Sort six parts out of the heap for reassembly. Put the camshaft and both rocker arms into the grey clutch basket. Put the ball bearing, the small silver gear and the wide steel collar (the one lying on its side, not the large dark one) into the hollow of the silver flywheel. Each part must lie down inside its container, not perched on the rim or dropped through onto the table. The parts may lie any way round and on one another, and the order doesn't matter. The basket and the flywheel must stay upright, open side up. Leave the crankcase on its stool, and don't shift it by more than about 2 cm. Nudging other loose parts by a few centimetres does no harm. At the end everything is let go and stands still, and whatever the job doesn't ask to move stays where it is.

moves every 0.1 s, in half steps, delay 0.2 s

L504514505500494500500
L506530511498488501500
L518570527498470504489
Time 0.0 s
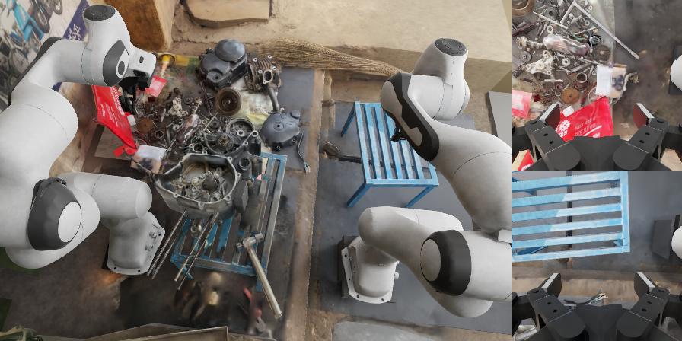C565 R606729395499600499490499400085e596644278 L410727416499600500487500401085e397643299

L525608541495454506489
L537642557490436510479
L543662568487426510489
L549668579484420509479
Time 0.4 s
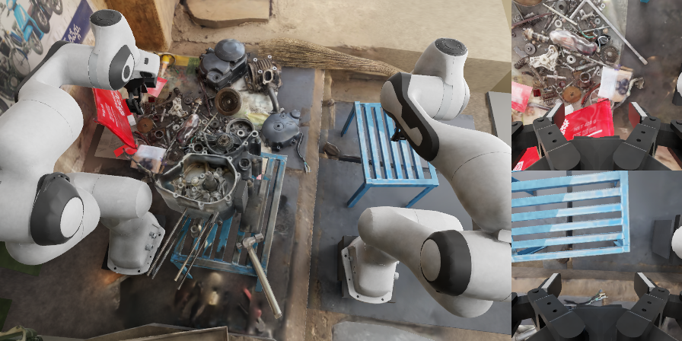C565 R606729395499600499490499400085e596644278 L412734419497600502502502400074e398642303

L551668582484416509488
L555664587485416506478
L553660591486416508488
L549644593487418510490
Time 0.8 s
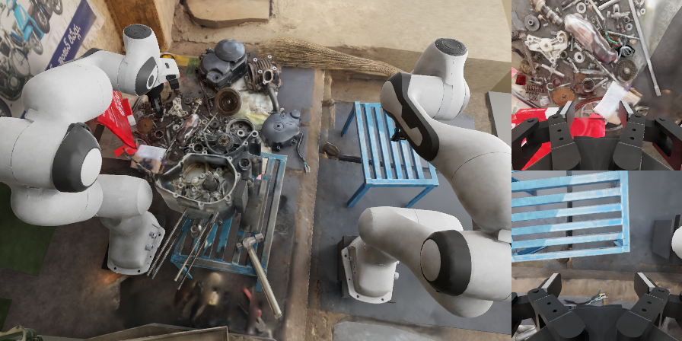C565 R606729395499600499490499400085e596644278 L418755427492600496541500409052e404636327

L547630593488418511500
L543594588488424511500
L539562583490430510500
L531534564492446509500
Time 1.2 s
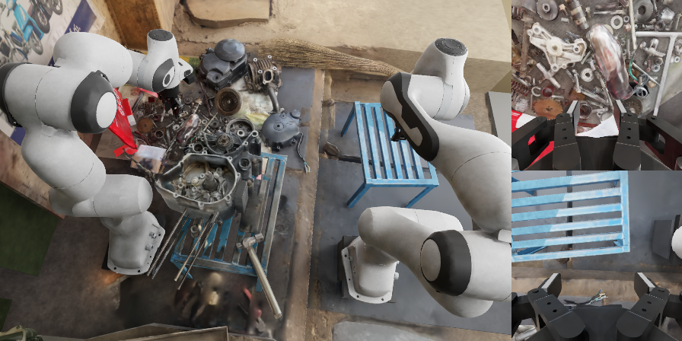C565 R606729395499600499490499400085e596644278 L426774438491599488575498434041e406638355

L522516546492462509500
L514508525493478508500
L506508511495490506500
L502510503496496505500
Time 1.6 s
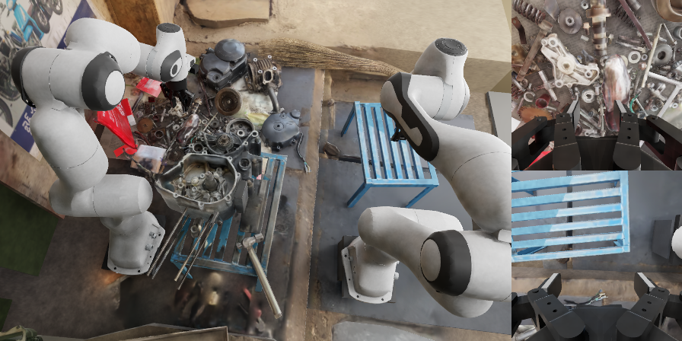C565 R606729395499600499490499400085e596644278 L430779447494598483590498457041e405643369

L502512499496498505500
L500512497496498505500
L500512497496498505500
L500512500496500505500
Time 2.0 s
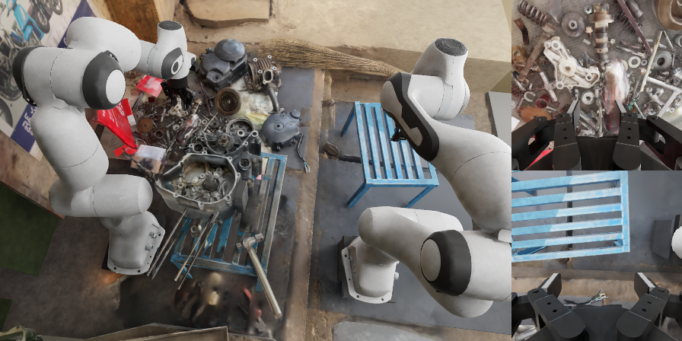C565 R606729395499600499490499400085e596644278 L431778448494598483592499460041e406644370

L500510503
L499508506
L498504504
hold
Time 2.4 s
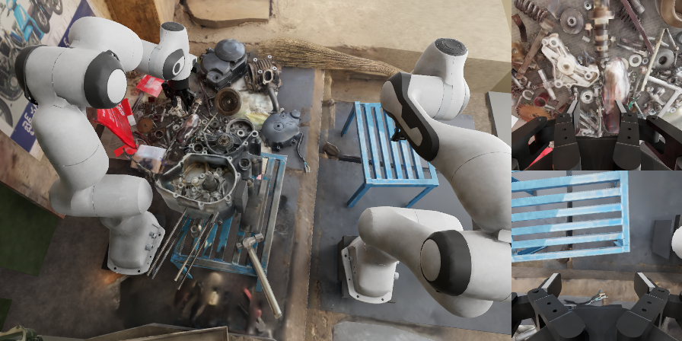C565 R606729395499600499490499400085e596644278 L431780448492598481592500460041e406644371

hold
L499496498
L500496497
L500496497
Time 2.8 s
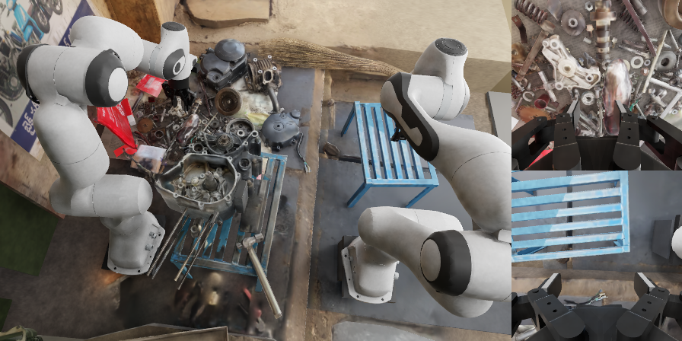C565 R606729395499600499490499400085e596644278 L431780449492598481592500460041e406645373

L500496497
L500496497
L500496497
L500496497
L506496508
L513496520
L533496551
L549500579
L558512591
L559526596
L545546574
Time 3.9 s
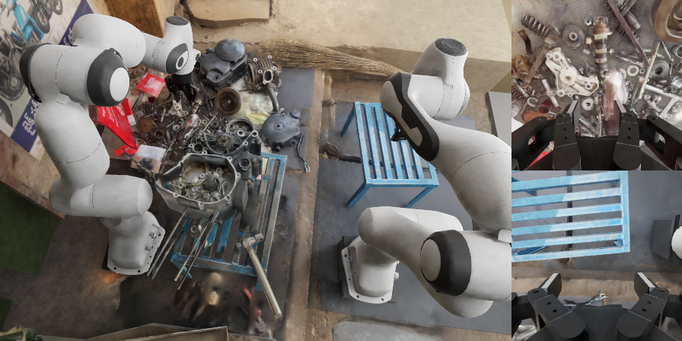C565 R606729395499600499490499400085e596644278 L434777454491598482591501459041e407646375

L527560552
L511568532
L503566518
L502554516
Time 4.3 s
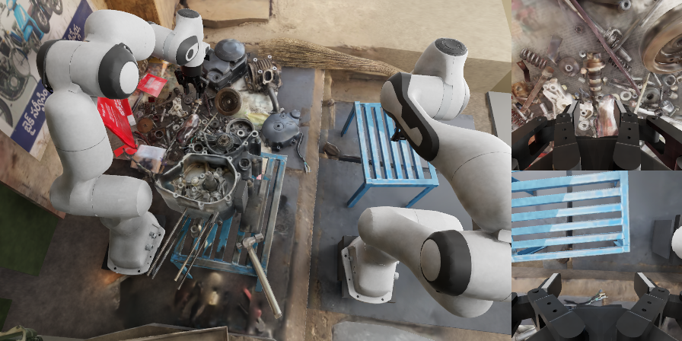C565 R606729395499600499490499400085e596644278 L441781463491598482591501459041e409652383

L505544516
L505530516
L506520515
L506514515
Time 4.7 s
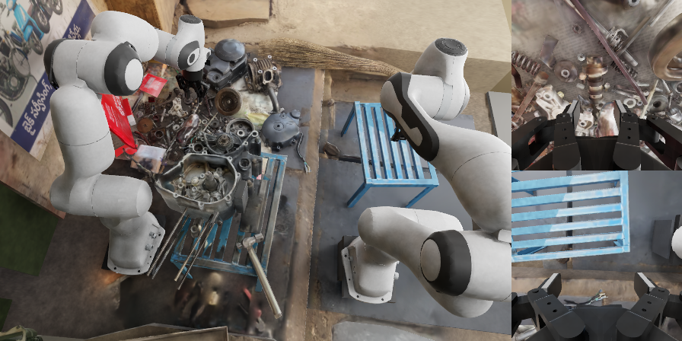C565 R606729395499600499490499400085e596644278 L440788463491597479591500459041e409655388

L505512516
L505512516
L502512513
L503510508
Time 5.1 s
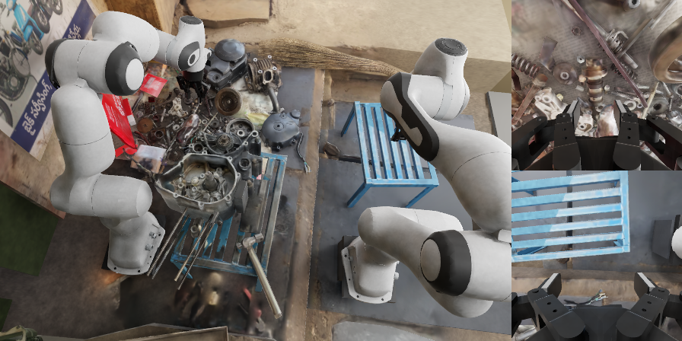C565 R606729395499600499490499400085e596644278 L441789464491598480591500460041e410656388

L502508503
hold
hold
L500496500
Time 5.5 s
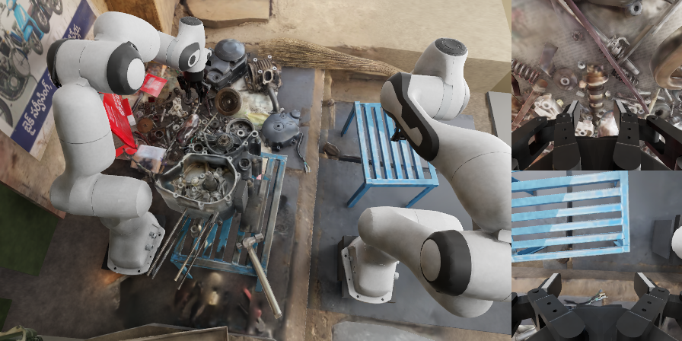C565 R606729395499600499490499400085e596644278 L441790465492598481592500460041e410657389

L498496501
L497496500
L498496497
L498498497
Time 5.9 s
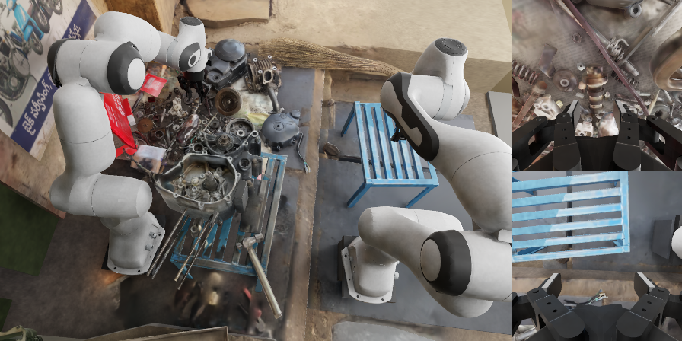C565 R606729395499600499490499400085e596644278 L441790466492598481592500460041e410657389

L498498497
L498498497
L499498496
L499504496500500500492
L498510494500500500492
L498518494500500500492
L497524492
L498528494
L498532494
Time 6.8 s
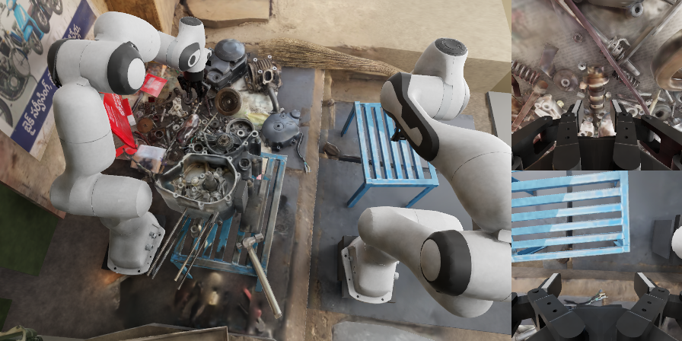C565 R606729395499600499490499400085e596644278 L441791465491598481592500460033e410657390

L501532494
L501530494
L501526494
L501522494
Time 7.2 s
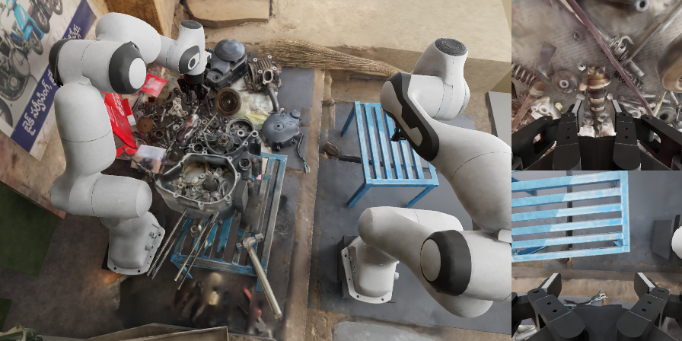C565 R606729395499600499490499400085e596644278 L441794465491598481592500460033e410658391

L499520496
L499520496
L499520496
L501520494
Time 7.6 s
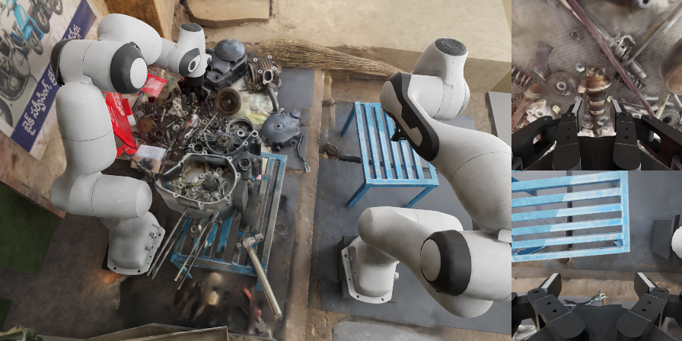C565 R606729395499600499490499400085e596644278 L440796464491598481592500460033e410659392

L501520494
L502520496
L502520496
L501520494
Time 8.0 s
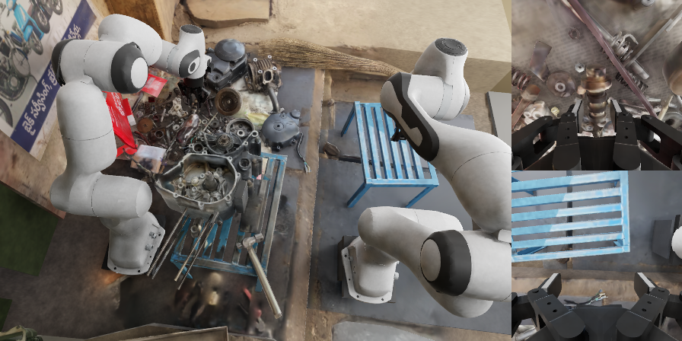C565 R606729395499600499490499400085e596644278 L440798464491598481592500460033e410660392

L500518497
L500514497
L500512497
L500510497
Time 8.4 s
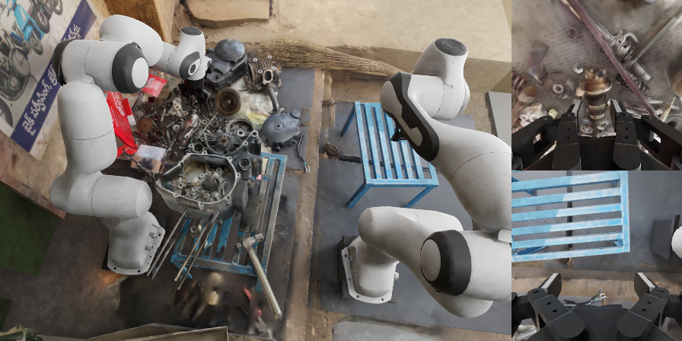C565 R606729395499600499490499400085e596644278 L440799464491598481592500460033e410661393

L500508497
L500508497
L500508497500498500467
L500506497500498500467
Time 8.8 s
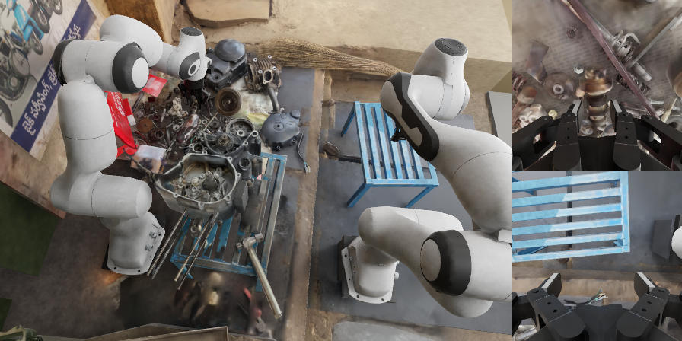C565 R606729395499600499490499400085e596644278 L440800464491598481592500460033e410661393

L502504499500500500468
L502502499500500500477
L500502500500500500476
L500502500500500500476
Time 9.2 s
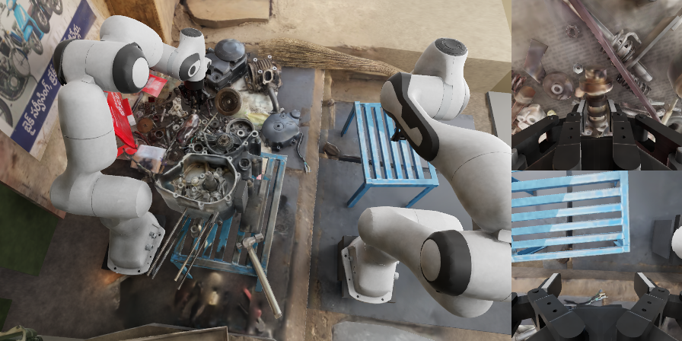C565 R606729395499600499490499400085e596644278 L440800463491598481592500460024e410660392

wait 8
L499486496
L497470490
L498432487
L496392485
L484358495
L471334504501502502490
L439354528502506503490
L409384553504508505490
L377426576503510508490
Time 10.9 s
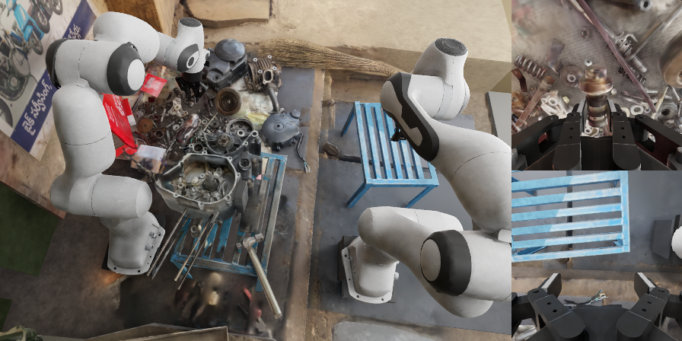C565 R606729395499600499490499400085e596644278 L438787466489598483592504460024e410656388

L357458596504512509490
L350476607504514512490
L351484611504514512490
L356490615504516512490
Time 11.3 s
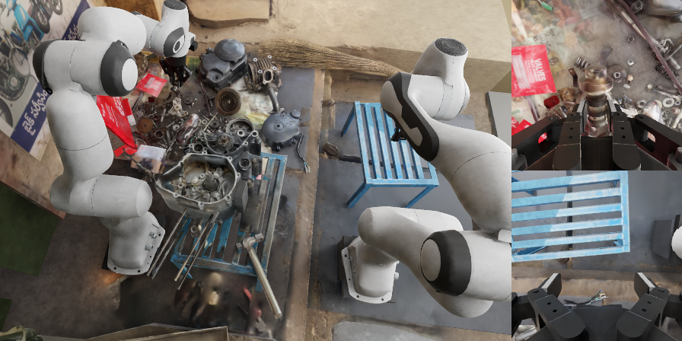C565 R606729395499600499490499400085e596644278 L421777476483598489590510457024e407653385

L358490618506516511490
L360488620507516512490
L356486622508514511490
L358484621508514511490
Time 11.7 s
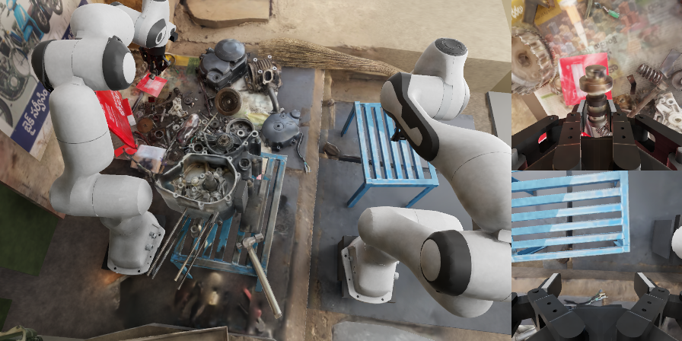C565 R606729395499600499490499400085e596644278 L399777491475597494586519452024e403658391

L358484621508514511490
L379490605507514510490
L398496591506512508490
L436510565504508505490
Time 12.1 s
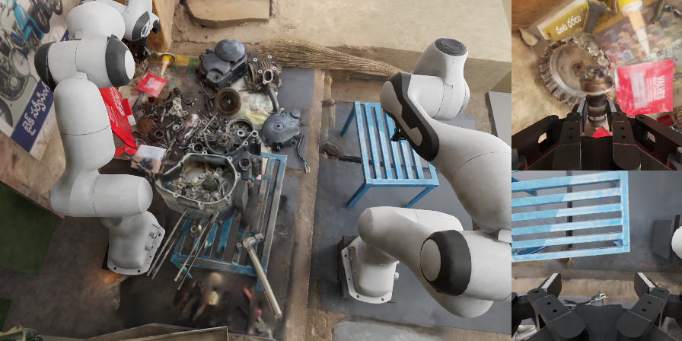C565 R606729395499600499490499400085e596644278 L378778506469595500581527448024e399666398

L463522545501506502490
L482520529
L488514521
L486498518
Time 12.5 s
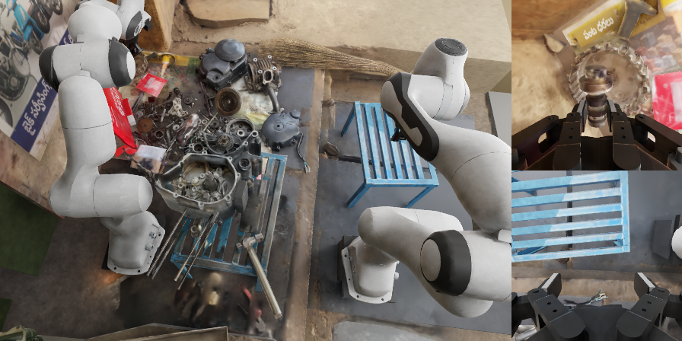C565 R606729395499600499490499400085e596644278 L369782513466594503579530447024e396673403

L486482518
L485474516
L485470516
L485472514
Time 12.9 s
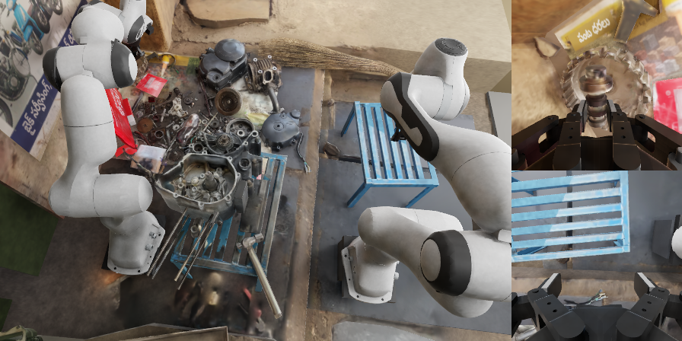C565 R606729395499600499490499400085e596644278 L369787514466594503579530446024e396676405

L485474514
L487476510
L490484503
L495492496
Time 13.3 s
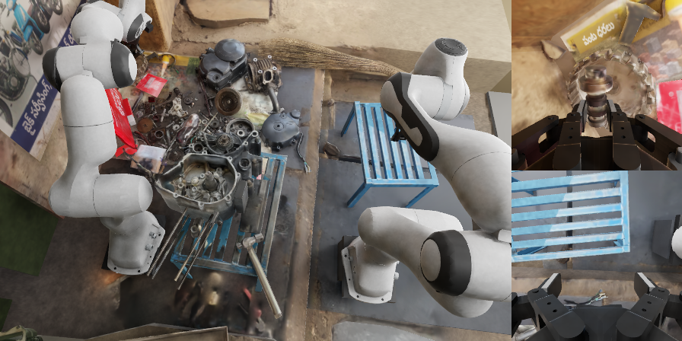C565 R606729395499600499490499400085e596644278 L368785516466594504578531446024e396676405

L502498493
L508500494
L509500496
L506500498
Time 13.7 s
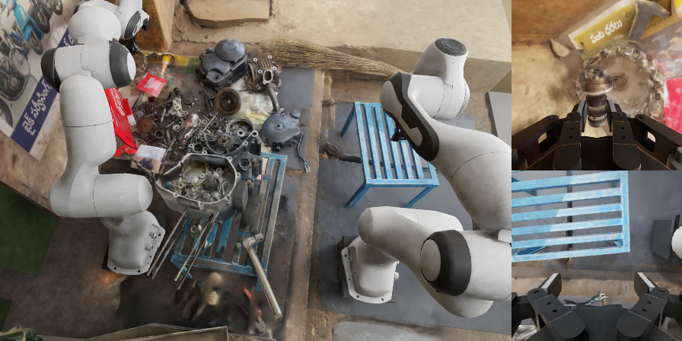C565 R606729395499600499490499400085e596644278 L366783516465594504578531445024e395676405

hold
hold
hold
hold
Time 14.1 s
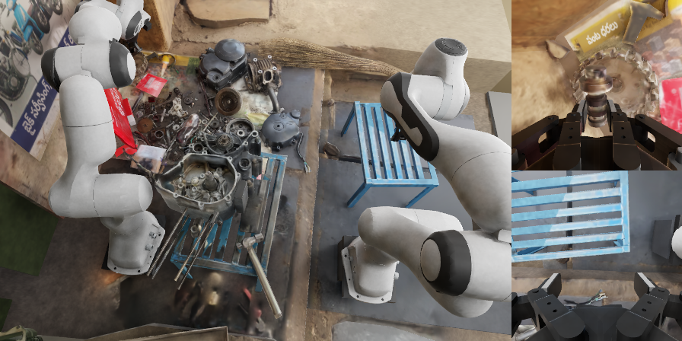C565 R606729395499600499490499400085e596644278 L367783516466594503578530445024e395676405

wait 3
L500504497501500502490
L496512495502500506490
L494518492502500509490
L492526489503500510490
L489530488504500512490
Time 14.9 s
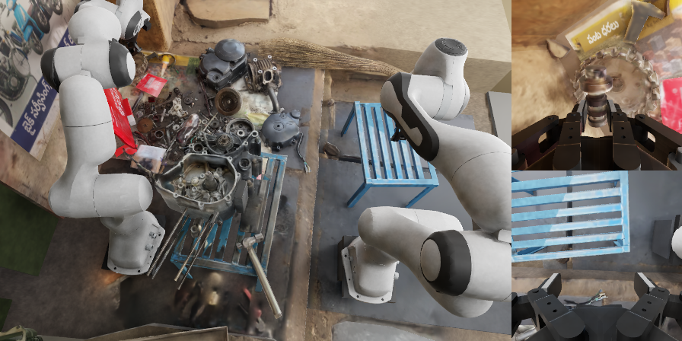C565 R606729395499600499490499400085e596644278 L367783516466594503578530445024e395676405

L488532491505500514490
L491532494504500512490
L494530499506498511490
L495528504506500508490
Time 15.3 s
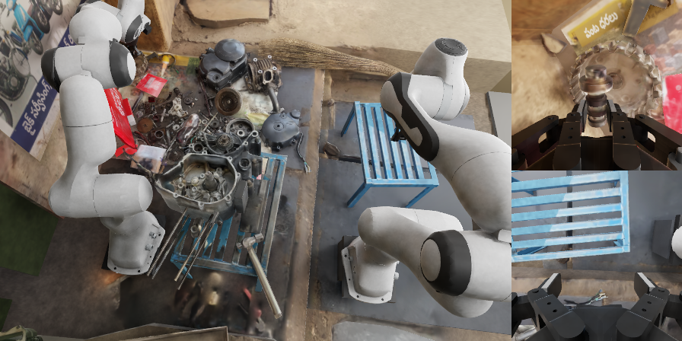C565 R606729395499600499490499400085e596644278 L366786514463593502577532445024e395676405

L495526506506500508490
L495524506505500506490
L494524505505500506490
L495524506506500508490
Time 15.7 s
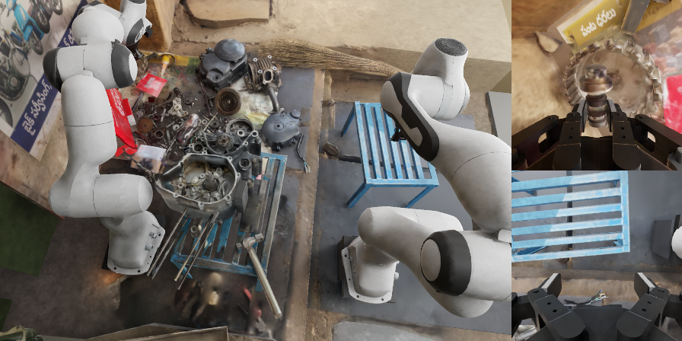C565 R606729395499600499490499400085e596644278 L366789513462593502577532445024e396677406

L495524506506500508490
L495524506506500508490
L496524508505500506490
L496524508506500505490
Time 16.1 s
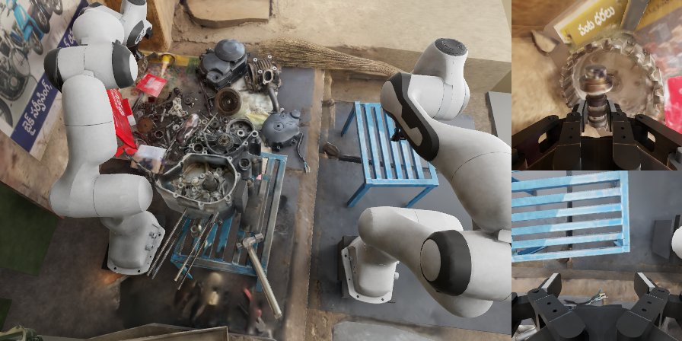C565 R606729395499600499490499400085e596644278 L366790513462593502577533445024e396678406

L494524509506500505490
L494520509508500507490
L493516508505498506490
L493514508505498506490
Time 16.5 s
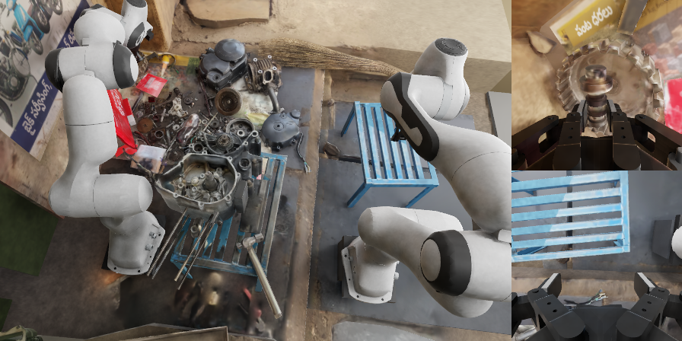C565 R606729395499600499490499400085e596644278 L366792513462593502577532444024e396679406

L494512509505500506490
L494510509505500506514
L496510508505500506507
L499508506504500505507
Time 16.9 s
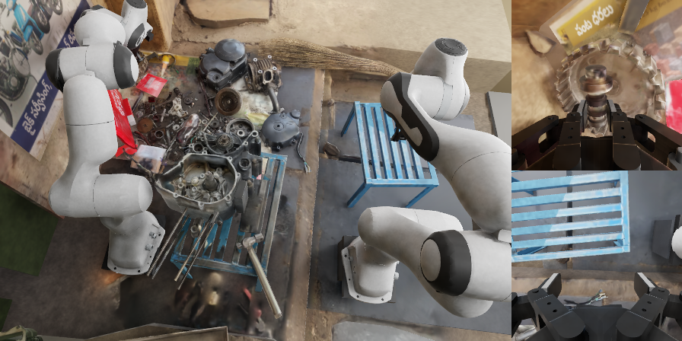C565 R606729395499600499490499400085e596644278 L366793513462592503577533445024e396679407

L500506503
L500506500
L499506498
L498506497
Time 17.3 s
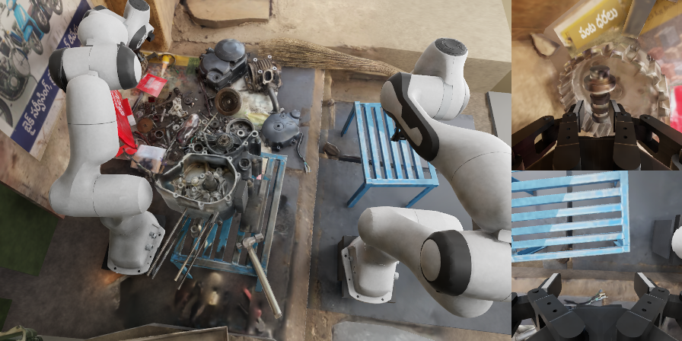C565 R606729395499600499490499400085e596644278 L366793514459591505576536446031e397680407

L499504498
hold
hold
hold
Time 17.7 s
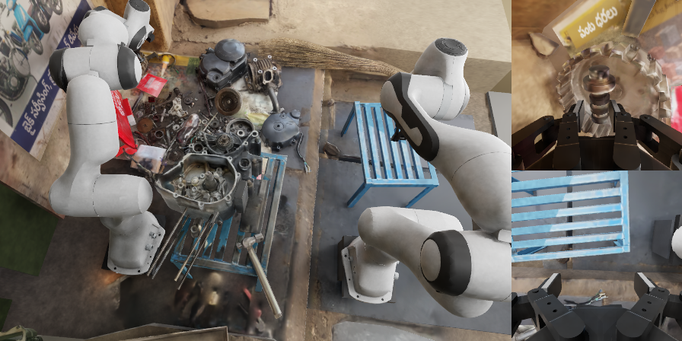C565 R606729395499600499490499400085e596644278 L365794514459591504576536446031e397680407

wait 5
L500486500
L500470500
L502442496
L503418490
L521420464495504494500
L537434435492508489500
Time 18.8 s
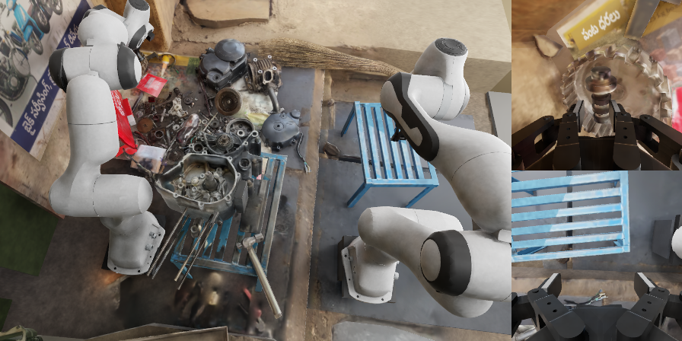C565 R606729395499600499490499400085e596644278 L365792515459591506576537446031e397679407

L566460391488516481510
L588480357485520474510
L603488334486524468516
L609490322487524465507
